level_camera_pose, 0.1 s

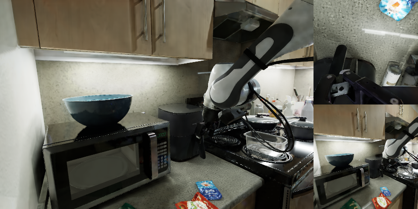R 212 271 669, -13 96 26, -79 6 -61, 88. Camera 468, 0 15 99, 100 3 0
R553568417487596526421506439088

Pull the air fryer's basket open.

R559565425484595528421504439088
